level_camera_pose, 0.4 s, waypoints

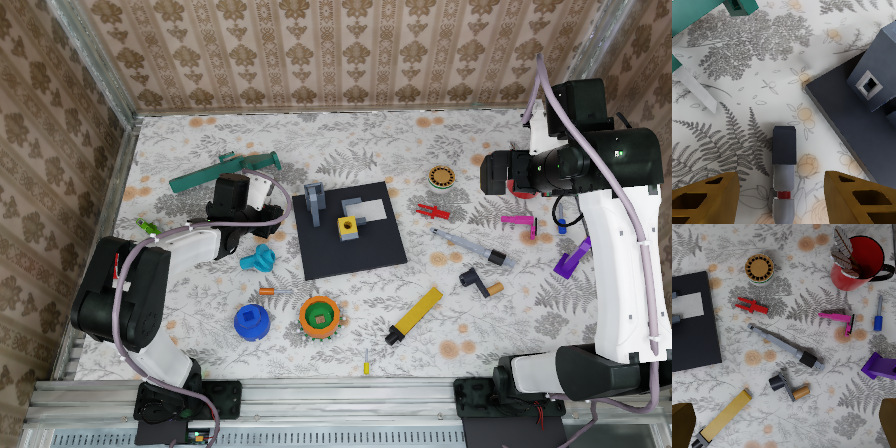R 284 623 439, -1 87 50, 100 1 1, 93. L -179 900 556, 26 71 65, 93 -1 -36, 41. Camera 965, -2 87 50, 100 2 0
R571656360499587550600501501093 L455725389526571565593499464041

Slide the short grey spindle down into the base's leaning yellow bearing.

R571656360499586550600501501093 L455730386526571566593500463041
